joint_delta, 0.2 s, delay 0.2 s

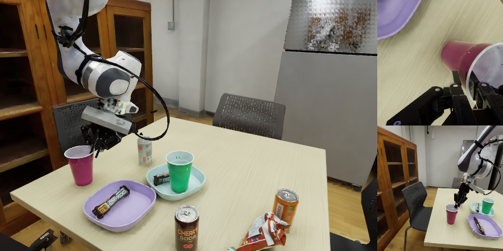R joints -10 29 25 -124 17 142 -33, 494 209 113, -20 36 -91, -46 79 41, 15. Camera -14 -329 481, 87 34 -36, 38 -93 2

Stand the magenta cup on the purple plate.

R498504501504502493499494
